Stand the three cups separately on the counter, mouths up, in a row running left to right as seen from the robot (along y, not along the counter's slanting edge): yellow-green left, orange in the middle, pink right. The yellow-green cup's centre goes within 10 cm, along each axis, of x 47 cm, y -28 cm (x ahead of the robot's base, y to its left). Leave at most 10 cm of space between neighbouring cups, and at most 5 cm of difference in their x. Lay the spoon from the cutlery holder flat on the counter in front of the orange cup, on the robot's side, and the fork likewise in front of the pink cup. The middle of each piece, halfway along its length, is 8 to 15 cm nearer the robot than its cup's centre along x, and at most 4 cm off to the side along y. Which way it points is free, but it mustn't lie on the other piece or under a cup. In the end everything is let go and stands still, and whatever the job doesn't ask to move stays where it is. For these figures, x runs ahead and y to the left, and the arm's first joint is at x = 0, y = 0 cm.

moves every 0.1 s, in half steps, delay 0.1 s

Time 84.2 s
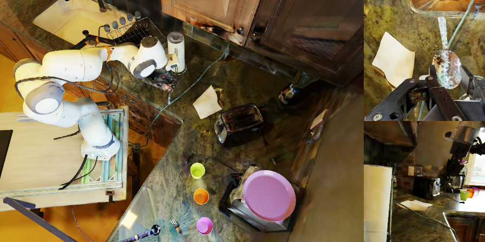C563 R490768429521598502414518547037e378670367

R579548343458474513490
R569548340459474515490
R563550336457474516490
R551550332456474514490
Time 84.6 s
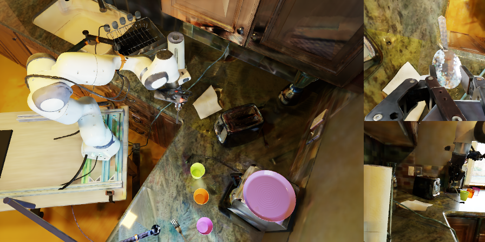C563 R500776405516598486407520531037e386668370

R544550330456474514490
R533550328456474514490
R523552325456472514490
R512554325458472513490
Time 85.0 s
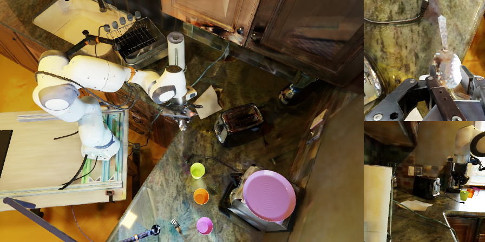C563 R505784379513594467403518514037e393668371

R502556327460472513490
R493558330461472510490
R485558331461472510490
R475560334461472510490
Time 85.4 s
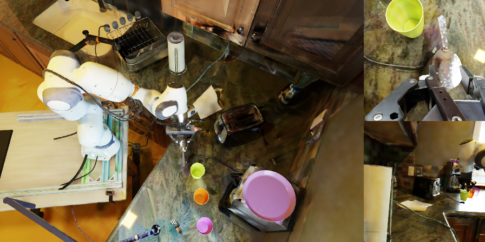C563 R504792352512586450401513498037e399668371

R470558336464472511490
R466562340466474511490
R465566342467474508490
R472582365472480506490
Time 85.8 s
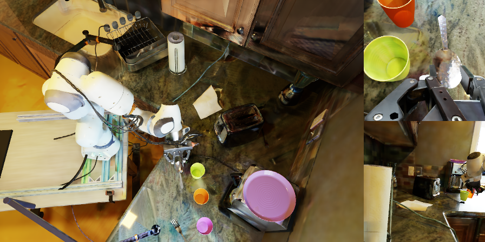C563 R498801327515576436402503481037e406669369

R479596386480484503490
R495596423487492500490
R508590446493496498490
R521570465
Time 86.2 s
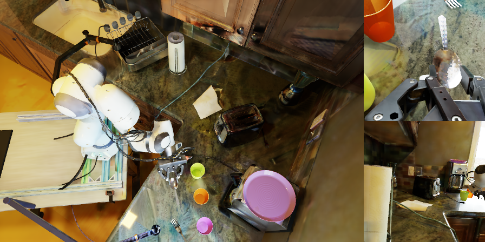C563 R492814313516571431403498476037e416672366

R528554473
R527532480498498494490
R524516483500498494490
R520506484500498494490
